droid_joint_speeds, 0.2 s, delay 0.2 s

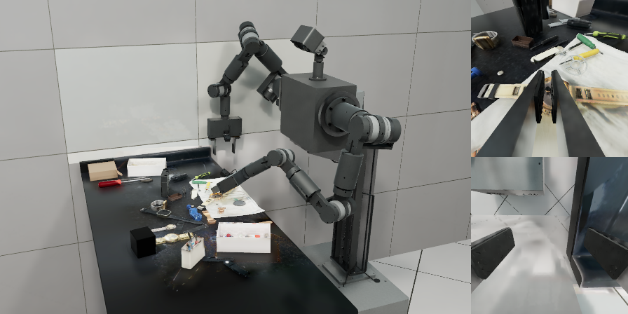R joints 42 108 61 113 -122 -39 31, 251 -408 39, 3 0 -100, 100 2 3, 86. L joints -98 -93 154 -115 9 69 -17, 425 13 42, 53 -62 -58, -76 -65 0, 7. Camera 946 1680 811, -32 -88 -34, -94 34 0

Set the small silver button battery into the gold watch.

[0.00, 0.00, 0.00, 0.00, 0.00, 0.00, 0.00, 0.00, 0.08, -0.07, -0.05, 0.01, 0.03, 0.01, 0.09, 0.94]
